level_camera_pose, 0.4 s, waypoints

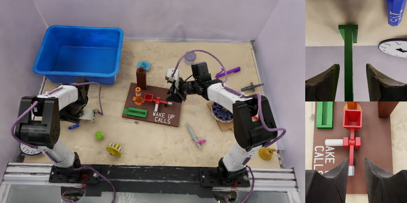R 83 863 494, -84 52 17, 19 -2 98, 25. L -411 903 417, -56 83 -1, 0 -1 -100, 43. Camera 963, 1 88 47, 100 -2 0
R521716374416552517519498598025 L397726354444583499500499400043

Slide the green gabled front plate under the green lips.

L396727355443582501499500400043
